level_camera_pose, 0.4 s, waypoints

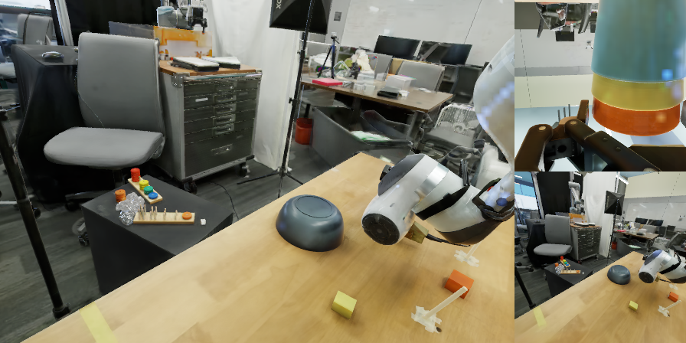R 472 313 681, 63 1 78, -78 -1 63, 87. Camera 435, 5 46 89, 99 -10 0
R618578420563501578422499563087

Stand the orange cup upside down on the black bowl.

R620579423562502578422500562088
